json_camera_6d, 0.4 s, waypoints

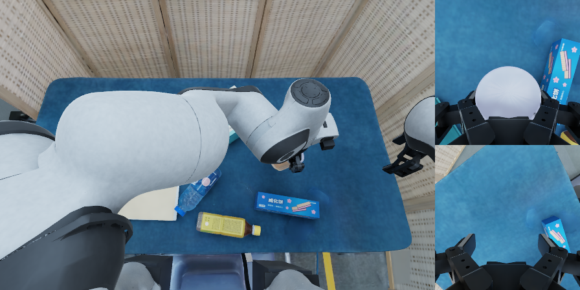R 455 27 602, -2 37 93, -53 79 -32, 85. L 223 33 713, 17 39 90, 10 91 -41, 67. Camera 838, 2 -37 -93
{"right": {"position": [0.455, 0.027, 0.602], "rotation": [0.851, 0.494, -0.179, -0.525, 0.788, -0.322], "gripper": 0.085}, "left": {"position": [0.223, 0.033, 0.713], "rotation": [0.980, -0.163, -0.117, 0.101, 0.906, -0.411], "gripper": 0.067}}

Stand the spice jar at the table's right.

{"right": {"position": [0.455, 0.027, 0.602], "rotation": [0.851, 0.494, -0.179, -0.525, 0.788, -0.322], "gripper": 0.085}, "left": {"position": [0.284, 0.050, 0.770], "rotation": [0.778, -0.246, -0.578, 0.003, 0.922, -0.388], "gripper": 0.027}}
